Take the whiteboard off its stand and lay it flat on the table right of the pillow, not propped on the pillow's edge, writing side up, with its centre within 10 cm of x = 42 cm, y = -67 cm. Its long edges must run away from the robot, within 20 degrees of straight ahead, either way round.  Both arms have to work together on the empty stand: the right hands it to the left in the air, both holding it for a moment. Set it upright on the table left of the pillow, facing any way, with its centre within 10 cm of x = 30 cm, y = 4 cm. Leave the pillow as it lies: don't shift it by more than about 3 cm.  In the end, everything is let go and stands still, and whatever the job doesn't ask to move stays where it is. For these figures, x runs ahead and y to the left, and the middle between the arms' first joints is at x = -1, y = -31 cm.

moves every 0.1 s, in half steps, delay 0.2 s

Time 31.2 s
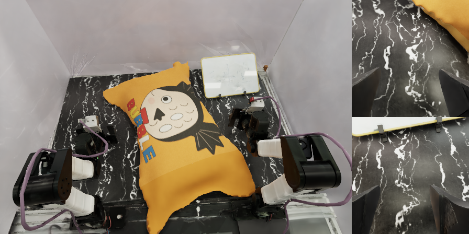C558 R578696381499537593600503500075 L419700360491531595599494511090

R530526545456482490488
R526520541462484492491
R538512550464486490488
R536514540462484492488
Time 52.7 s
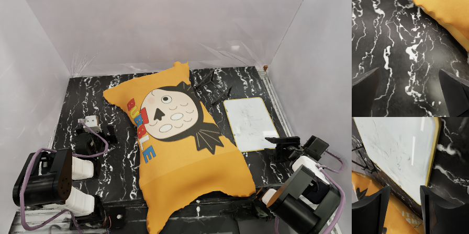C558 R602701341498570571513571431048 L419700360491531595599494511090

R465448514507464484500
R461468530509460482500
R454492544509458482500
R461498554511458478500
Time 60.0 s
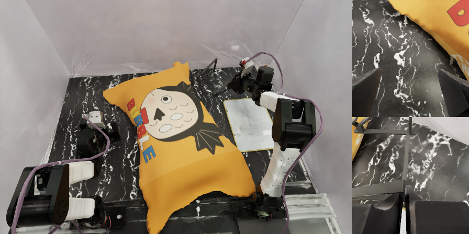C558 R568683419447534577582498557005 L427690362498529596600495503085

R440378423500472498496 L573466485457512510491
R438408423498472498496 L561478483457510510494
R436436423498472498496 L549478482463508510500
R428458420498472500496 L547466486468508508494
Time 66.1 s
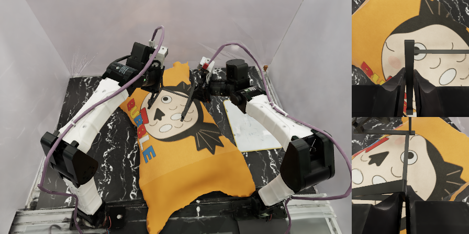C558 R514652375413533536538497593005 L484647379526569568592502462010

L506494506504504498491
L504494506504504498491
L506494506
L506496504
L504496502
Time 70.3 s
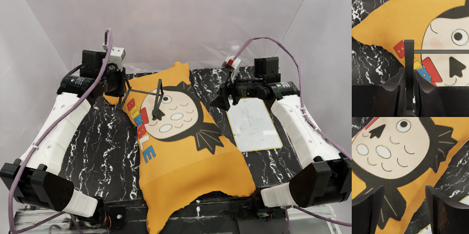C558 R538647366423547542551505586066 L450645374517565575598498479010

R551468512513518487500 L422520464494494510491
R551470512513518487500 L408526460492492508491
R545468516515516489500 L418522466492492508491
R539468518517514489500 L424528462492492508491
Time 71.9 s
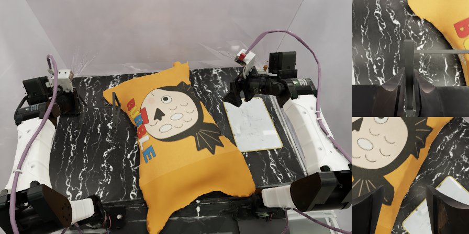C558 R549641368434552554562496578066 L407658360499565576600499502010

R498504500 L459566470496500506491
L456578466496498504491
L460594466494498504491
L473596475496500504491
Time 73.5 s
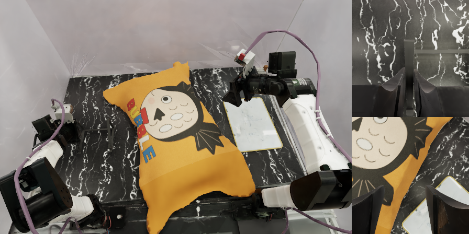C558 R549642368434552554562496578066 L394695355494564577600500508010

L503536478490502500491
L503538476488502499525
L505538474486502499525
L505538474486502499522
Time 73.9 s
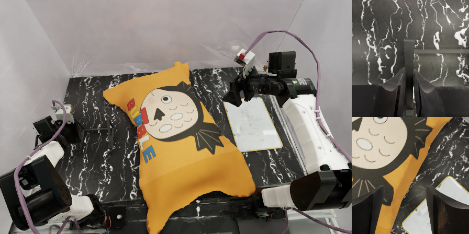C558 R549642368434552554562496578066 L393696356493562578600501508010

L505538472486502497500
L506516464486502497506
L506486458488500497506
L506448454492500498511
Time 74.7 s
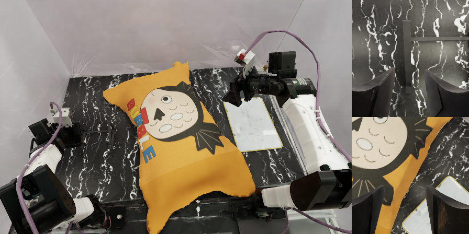C558 R549642368434552554562496578066 L393693349493566575600501508045

L509456474494502498505
L507456478
L507456482
L505460488
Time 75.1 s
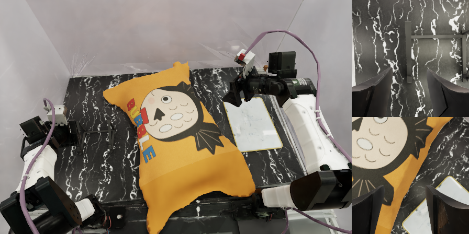C558 R549642368434553554562497579066 L393686346493566575600501508052

L502462490
L502464490
L502462490
L502458490
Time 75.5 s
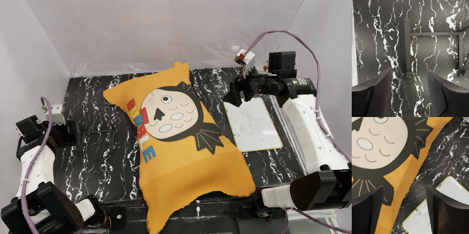C558 R549642368434553554562497579066 L394683344494567574600501508052

L502462494
L502468496
L502476498
L502478498
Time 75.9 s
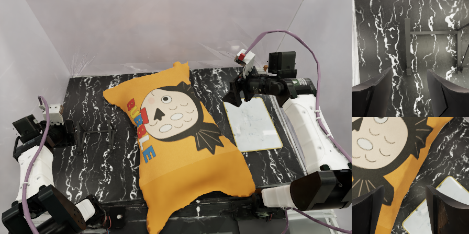C558 R549642368434553554562497579066 L394681343494567574600501508052

L502476500
L502476500
L500478500
L500484500
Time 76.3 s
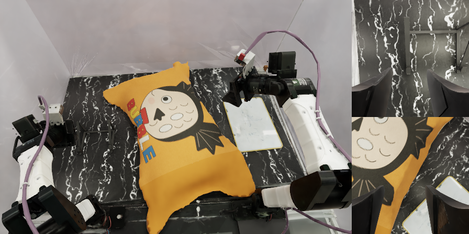C558 R549642368434553554562497579066 L394680342494568573600501507052

L500496500
hold
hold
hold
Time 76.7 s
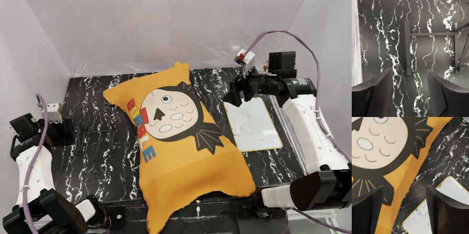C558 R549642368434553554562497579066 L394678343494566575600501507052

hold
hold
hold
hold
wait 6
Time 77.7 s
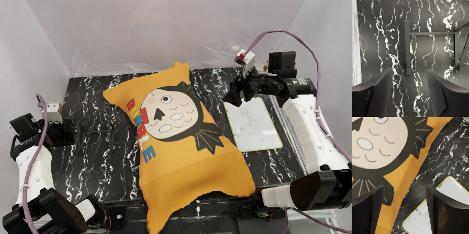C558 R549642368434553554562497579066 L394678343494567574600501507052

hold
hold
hold
hold
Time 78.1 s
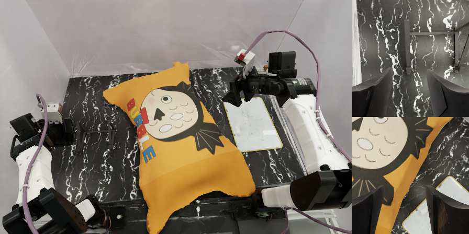C558 R549642368434553554562497579066 L394678343494567574600501507052

done
